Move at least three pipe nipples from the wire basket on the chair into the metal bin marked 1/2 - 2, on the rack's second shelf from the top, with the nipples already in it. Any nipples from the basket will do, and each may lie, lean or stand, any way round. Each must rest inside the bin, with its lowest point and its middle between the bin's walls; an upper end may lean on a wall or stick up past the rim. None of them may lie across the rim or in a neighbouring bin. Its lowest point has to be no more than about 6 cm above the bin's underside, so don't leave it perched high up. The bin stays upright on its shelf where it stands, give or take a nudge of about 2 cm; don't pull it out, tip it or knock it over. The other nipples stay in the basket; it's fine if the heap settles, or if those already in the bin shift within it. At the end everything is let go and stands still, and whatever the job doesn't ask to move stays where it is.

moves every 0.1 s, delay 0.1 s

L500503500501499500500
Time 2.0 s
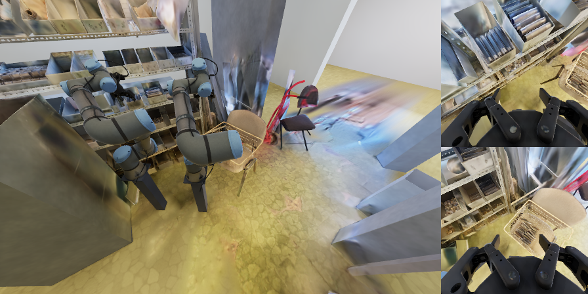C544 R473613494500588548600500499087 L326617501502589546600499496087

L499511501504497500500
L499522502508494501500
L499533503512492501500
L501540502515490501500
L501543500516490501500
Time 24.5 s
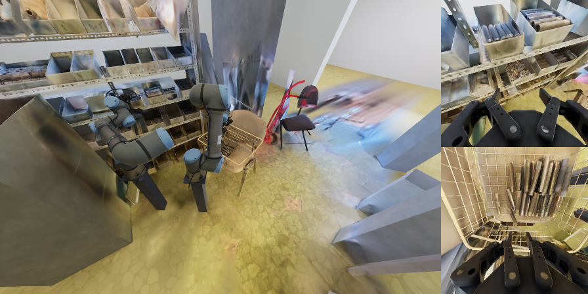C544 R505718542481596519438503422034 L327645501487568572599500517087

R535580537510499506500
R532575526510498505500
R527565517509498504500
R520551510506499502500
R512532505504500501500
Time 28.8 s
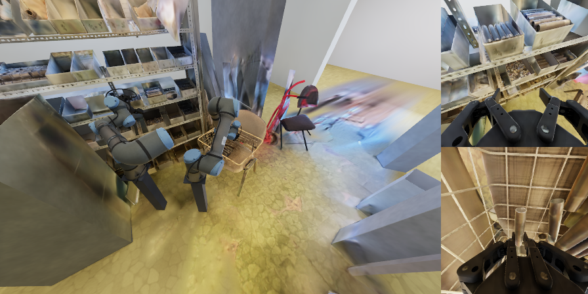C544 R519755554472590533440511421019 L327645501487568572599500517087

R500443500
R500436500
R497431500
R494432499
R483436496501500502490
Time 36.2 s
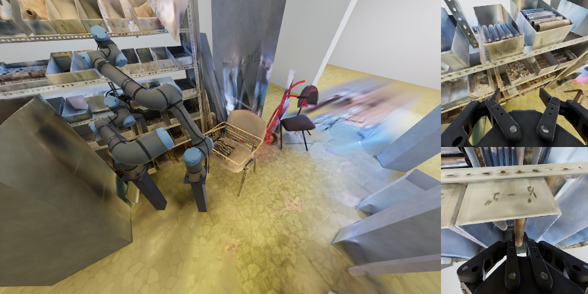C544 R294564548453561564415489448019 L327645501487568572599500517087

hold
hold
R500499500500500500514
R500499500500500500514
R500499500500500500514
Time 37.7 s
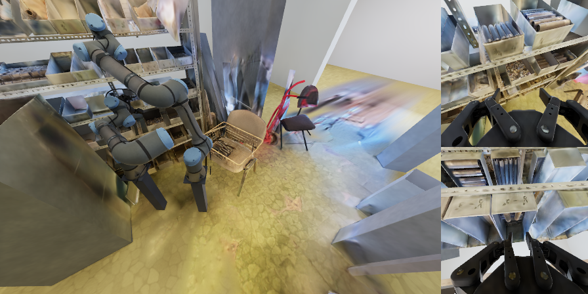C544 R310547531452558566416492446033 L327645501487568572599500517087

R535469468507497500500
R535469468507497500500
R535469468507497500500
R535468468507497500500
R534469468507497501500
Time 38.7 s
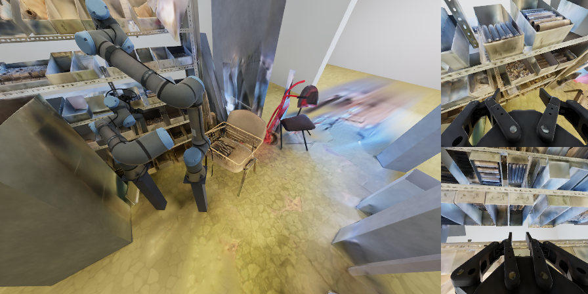C544 R331528511448547572419500441033 L327645501487568572599500517087

R502504504500500498500
R509517515500500494500
R521536531500501489500
R535557547499502484500
R552573558498502480500
R571589566495502476500
R590603567493502474500
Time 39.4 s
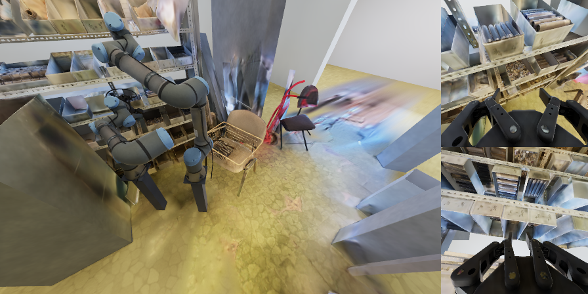C544 R349555533464560571420520443033 L327645501487568572599500517087

R564569542494502483500
R576575537493501483500
R598591534489500481500
R588582530490500484500
R593581517488500486500
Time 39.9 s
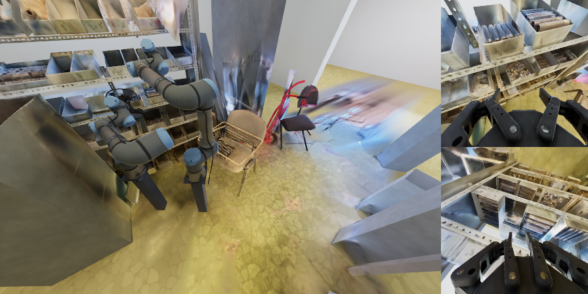C544 R389596552487578561429536440033 L327645501487568572599500517087

R611594506484500486500
R600583504486500487500
R598580488485500491500
R608587472483499493500
R597578474485500494500
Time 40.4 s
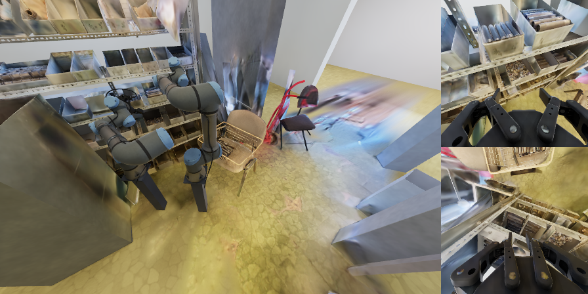C544 R435635550502591541435532431033 L327645501487568572599500517087

R585569463485499496500
R586573449484499498500
R577564454486500499500
R563555450488500502500
R558554443488500503500
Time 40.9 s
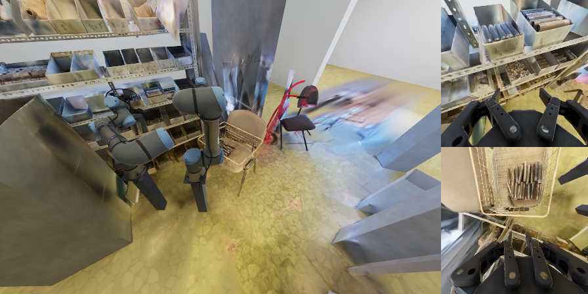C544 R468663533504598521436519425033 L327645501487568572599500517087

R570568422484500504500
R549552433488500505500
R533537448492500505500
R519522468496500503500
R508509486
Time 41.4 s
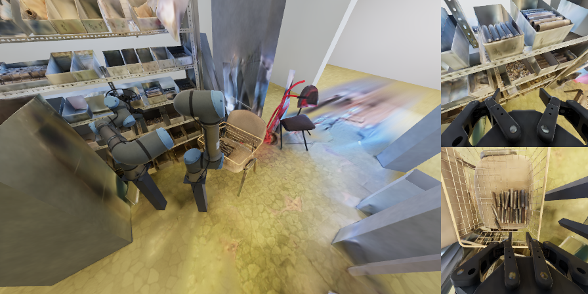C544 R491686505498600503436500423033 L327645501487568572599500517087

R502502497
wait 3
R500502503
R499508512500498502500
R498518526500496505500
R497528540501493508500
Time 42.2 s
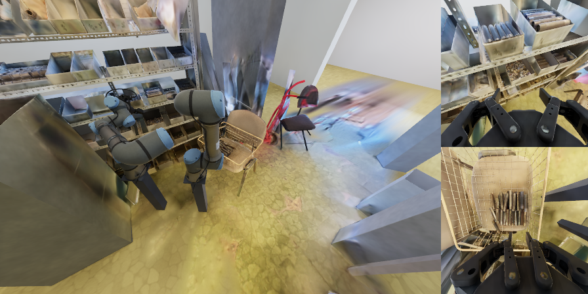C544 R491689508495600502438499422033 L327645501487568572599500517087

R497539549503492509500
R498550555504490510500
R500561557504489511500
R502569556505489511500
R504575550506489511500
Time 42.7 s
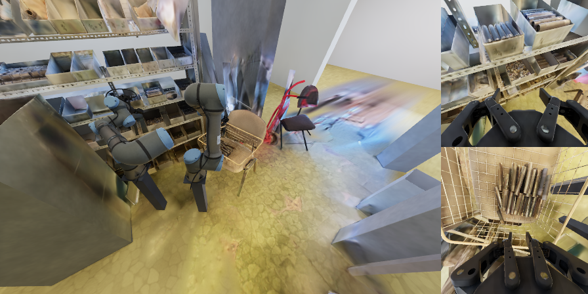C544 R491712532479598506451495413033 L327645501487568572599500517087

R504578543507490511500
R505578535507490510500
R504573527507491509500
R504563519506492507500
R502549512505494506500
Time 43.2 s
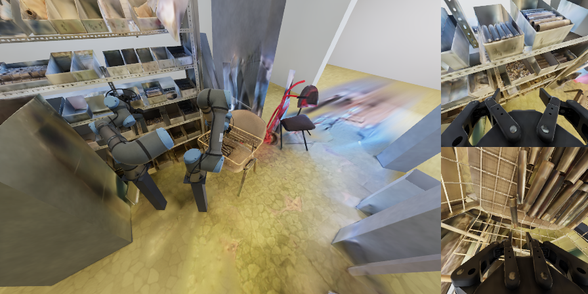C544 R493746547463592512465498406033 L327645501487568572599500517087

R501531506503497504500
R501514502
R501504500
hold
hold
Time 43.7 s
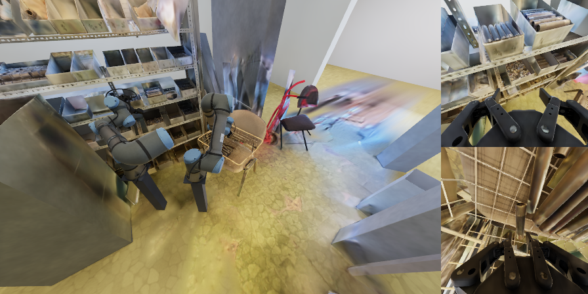C544 R493753549460591513468500405033 L327645501487568572599500517087

hold
R500503500
R500505500
R500506500
R500505499
R500504499500499500500
R500504499
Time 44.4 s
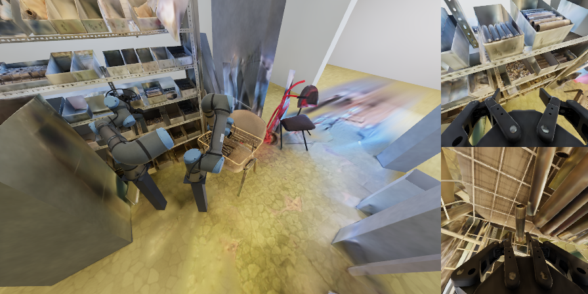C544 R493755549460591513468500405033 L327645501487568572599500517087

R500505499
R500504500
R500503500
R500503500
R500503500
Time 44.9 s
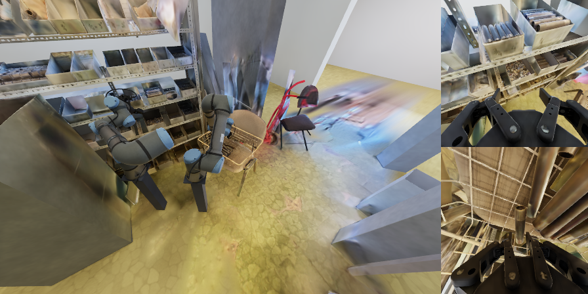C544 R493757548460591513469500405033 L327645501487568572599500517087

R500503500
R500503500
R500503500
R500503500500499500500
R500503500
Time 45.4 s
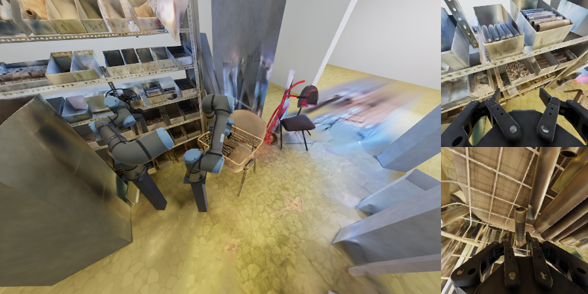C544 R493758548460591513469500405033 L327645501487568572599500517087

R500503499
R500503499
hold
hold
hold
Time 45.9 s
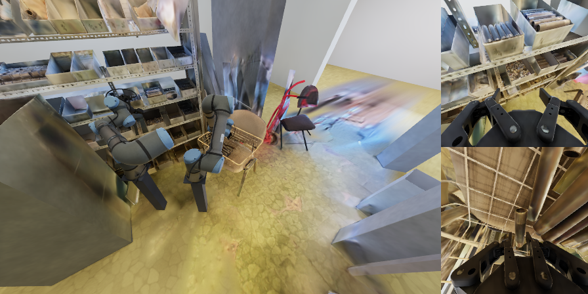C544 R493759548460591513469500405033 L327645501487568572599500517087

hold
R500500500500500500467
R500500500500500500467
R500500500500500500467
R500500501500500500479
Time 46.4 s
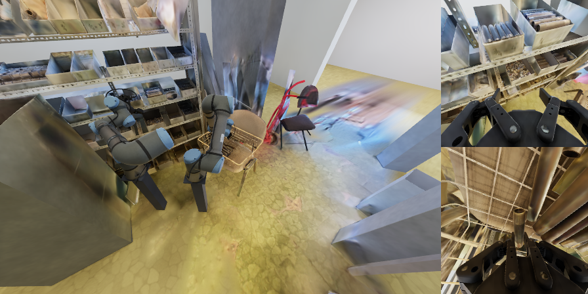C544 R493759548460591513469500405021 L327645501487568572599500517087

R500500501500500500480
R500500501500500500480
R505496499
R511492497
R516485495
R517480496
R513468497
R509459498
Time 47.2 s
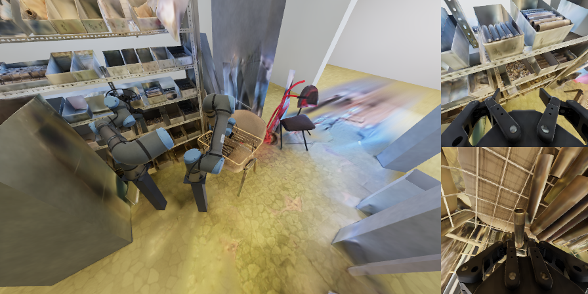C544 R499753546459591512469499405021 L327645501487568572599500517087

R506444498
R507437498
R504431497
R501431497501501500490
R488434496502502501490
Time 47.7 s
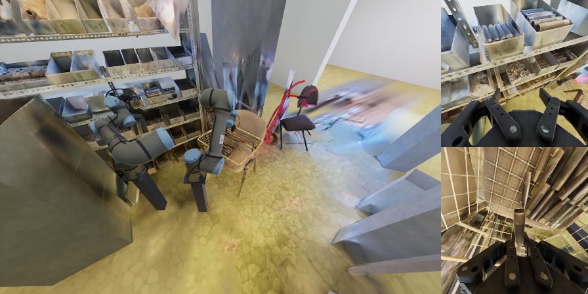C544 R501726545460591513469500405021 L327645501487568572599500517087

R477438493502503503490
R462445491503504504490
R456448491503505504490
R450452491503505504490
R450453491503505504490
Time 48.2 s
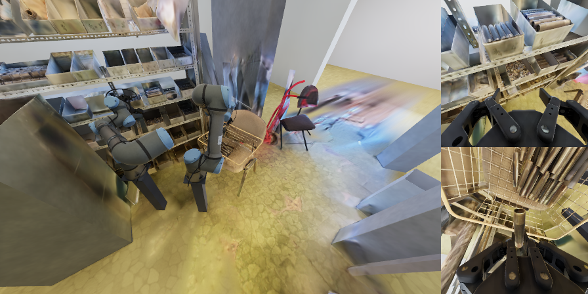C544 R486701541456588519463502407021 L327645501487568572599500517087

R449455491503505505490
R450455491504505505490
R450454491503505505490
R450454490503505504490
R449454490503506504490
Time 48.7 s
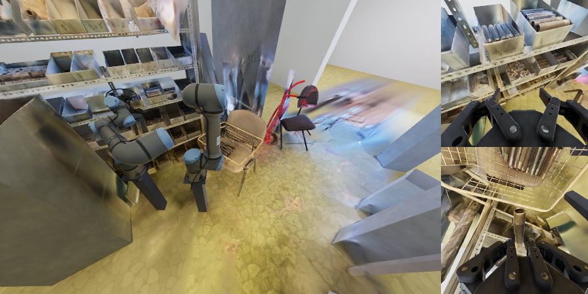C544 R463680537451583527455503411021 L327645501487568572599500517087

R449455490504506505490
R450455490504506505490
R450455490503505505490
R450455490503505504490
R450455490503505504490
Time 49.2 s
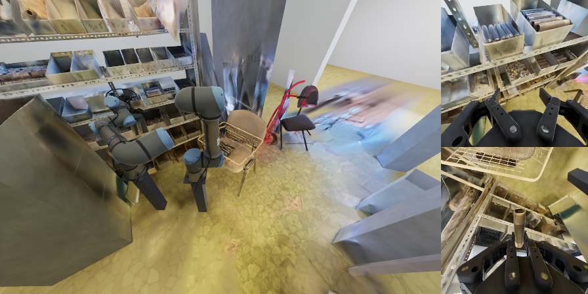C544 R440660533448578536447504415021 L327645501487568572599500517087

R450455490503505504490
R450455490503505505490
R450455491504506505490
R450454491504506505490
R450454490503506504490
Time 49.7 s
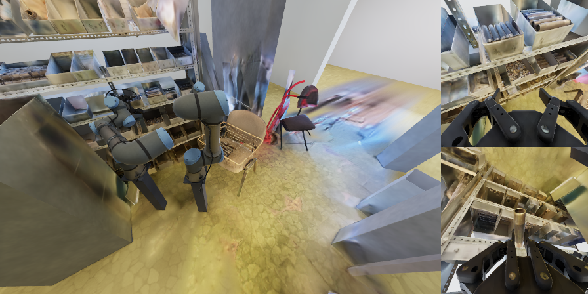C544 R417640528446572544440504420021 L327645501487568572599500517087

R450454490503505504490
R450454490503505505490
R451454491504505505490
R451453491504505505490
R450454490504505504490
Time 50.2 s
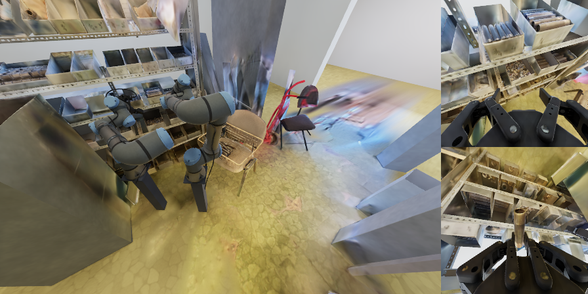C544 R394620524445566552433504426021 L327645501487568572599500517087

R450454490503506505490
R450454490503506505490
R451454490503506505490
R451454490503505505490
R450455491503505505490
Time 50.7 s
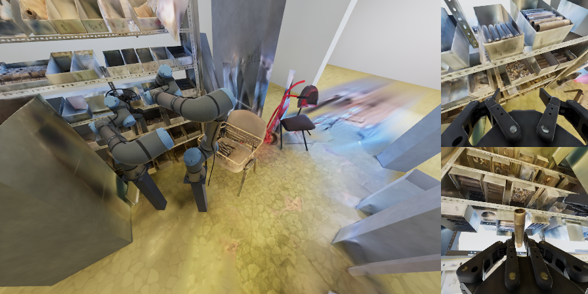C544 R372599520446559560427502432021 L327645501487568572599500517087

R450455491504505505490
R449457493505505504490
R448457494505505505490
R447459497506505505490
R446459498506505506490
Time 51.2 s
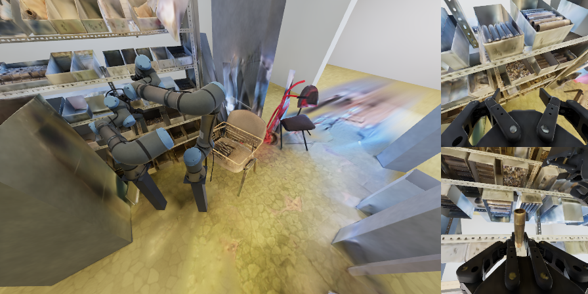C544 R348579517446550568421500438021 L327645501487568572599500517087

R446460501507505505490
R445460502507505506490
R447460507508504505490
R448459512508504506490
R454459524508504505490
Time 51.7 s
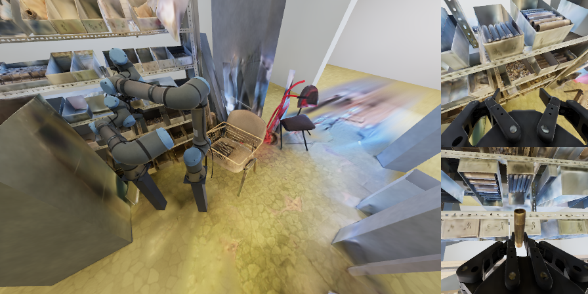C544 R324561519448537577417500444021 L327645501487568572599500517087

R458460532507504505490
R465461542506503504490
R469462545506502504490
R475468541505501503490
R480474534505501503490
